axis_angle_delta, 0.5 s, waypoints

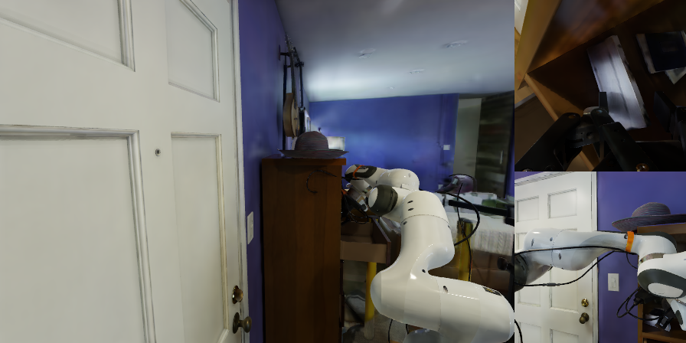R 651 372 -351, -35 59 -73, 36 80 48, 48. Camera -623 96 101, 87 47 -13, 47 -88 -3

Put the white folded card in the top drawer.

position: 0.1 -0.3 -0.2; rotation: -0.73 -0.66 -0.19 2.8; gripper: 0.0
